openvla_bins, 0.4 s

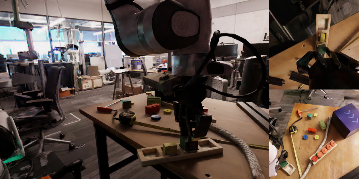R 139 130 432, 4 98 21, -21 -20 96, 31. Camera 258, -3 -98 -22

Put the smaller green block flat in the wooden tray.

128 134 129 128 128 128 0
